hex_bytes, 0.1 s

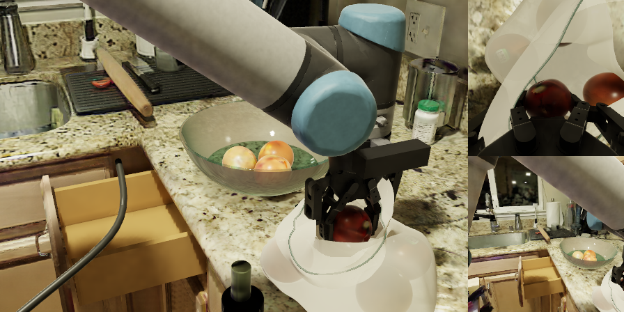R 160 438 626, 0 100 0, -93 0 -38, 56. Camera 488, 0 46 89, 100 0 0

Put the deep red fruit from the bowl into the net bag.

801801818800800800A16
